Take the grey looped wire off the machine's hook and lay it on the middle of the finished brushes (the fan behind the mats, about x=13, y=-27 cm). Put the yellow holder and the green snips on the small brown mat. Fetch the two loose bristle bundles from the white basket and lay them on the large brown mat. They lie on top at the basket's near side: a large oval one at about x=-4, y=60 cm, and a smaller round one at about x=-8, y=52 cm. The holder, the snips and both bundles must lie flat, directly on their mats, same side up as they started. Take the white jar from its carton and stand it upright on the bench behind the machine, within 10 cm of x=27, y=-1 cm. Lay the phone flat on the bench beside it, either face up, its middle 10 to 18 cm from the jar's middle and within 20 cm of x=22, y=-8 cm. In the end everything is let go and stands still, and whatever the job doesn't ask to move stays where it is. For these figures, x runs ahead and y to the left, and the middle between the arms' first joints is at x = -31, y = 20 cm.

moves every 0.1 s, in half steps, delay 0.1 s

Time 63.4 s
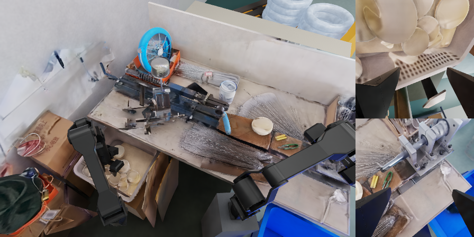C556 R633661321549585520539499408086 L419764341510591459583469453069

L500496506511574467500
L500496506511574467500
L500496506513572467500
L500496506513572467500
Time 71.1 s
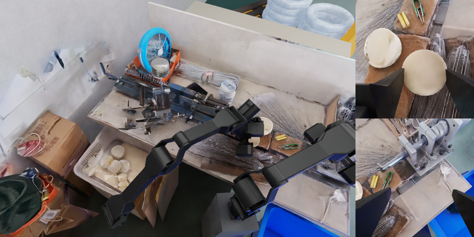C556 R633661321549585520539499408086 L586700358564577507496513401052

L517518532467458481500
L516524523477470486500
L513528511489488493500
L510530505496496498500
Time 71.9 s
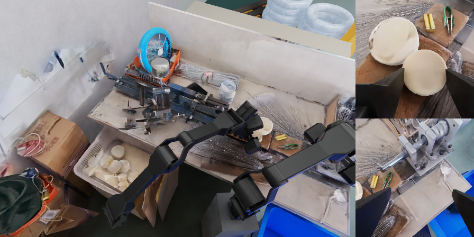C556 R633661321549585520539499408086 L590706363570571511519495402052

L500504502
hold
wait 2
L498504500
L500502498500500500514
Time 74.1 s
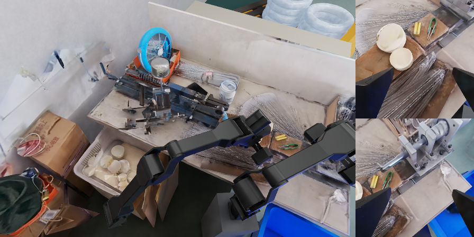C556 R633661321549585520539499408086 L581686345561575527543498410086

hold
hold
hold
hold
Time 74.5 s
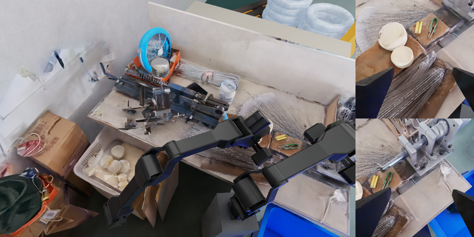C556 R633661321549585520539499408086 L581686345561575527542498409086

hold
hold
hold
hold
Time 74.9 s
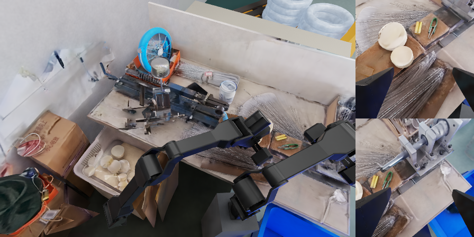C556 R633661321549585520539499408086 L581686345561575527542498409086

hold
hold
hold
hold
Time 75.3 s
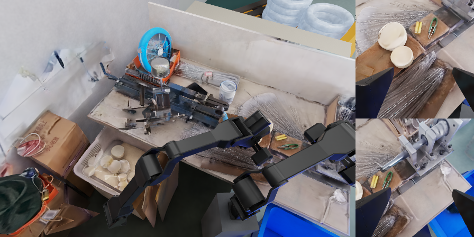C556 R633661321549585520539499408086 L581686345561575527542498409086

hold
hold
hold
hold
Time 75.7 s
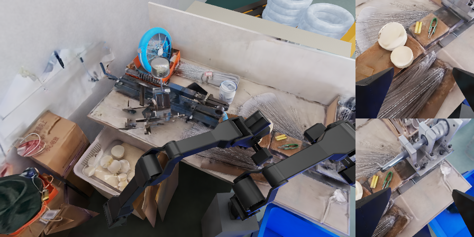C556 R633661321549585520539499408086 L581686345561575527542498409086

done
